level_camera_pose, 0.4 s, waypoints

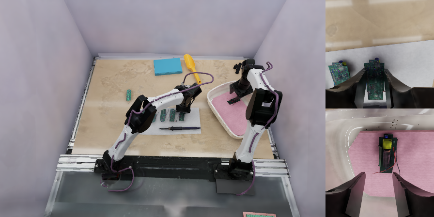R 411 910 577, 16 98 13, 42 5 -91, 47. L 98 954 495, 3 94 33, 99 1 -12, 28. Camera 977, -2 88 48, 100 2 0
R603728394516598513542505409047 L524738374503594533599501488028

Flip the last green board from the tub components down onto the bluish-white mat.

R603736391516599506540500408048 L525738374504594534599500489010
